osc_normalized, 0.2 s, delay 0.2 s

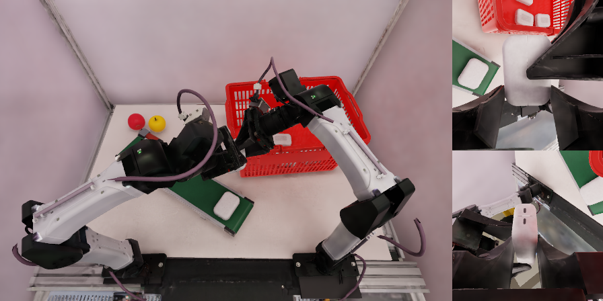R 222 -27 337, -4 81 -59, 1 -59 -81, 27. L 193 -10 342, 67 -44 -60, 1 -80 60, 60. Camera -140 -8 872, 56 2 -83, 0 -100 -2

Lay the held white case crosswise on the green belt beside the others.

[0.000, 0.000, 0.000, 0.001, 0.000, -0.013, -0.24, -0.001, 0.008, 0.000, 0.011, -0.009, 0.000, 0.55]
